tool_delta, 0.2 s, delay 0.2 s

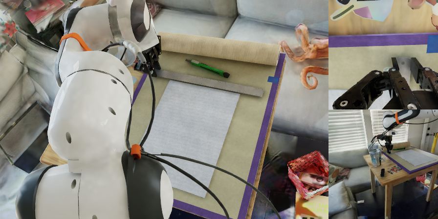R -189 693 603, 1 100 0, 39 0 92, 25. Camera 724, -19 82 54, 97 22 0

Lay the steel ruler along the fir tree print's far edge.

R500502502500500499475
